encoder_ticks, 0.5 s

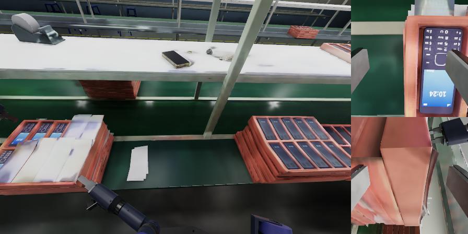R joints 129 -114 -147 -44 -95 15 27, 377 349 182, 52 85 0, 1 0 100, 66. L joints 39 42 -81 -60 -42 98 3, 634 760 268, 25 0 -97, -3 -100 0, 64. Camera 203 37 754, 67 -8 -74, -6 -100 5
3512,748,377,1545,963,2214,2360,66,2497,2521,1124,1361,1565,3168,2077,64

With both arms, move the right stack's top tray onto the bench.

3512,749,377,1541,963,2215,2361,66,2482,2517,1128,1360,1564,3180,2076,64
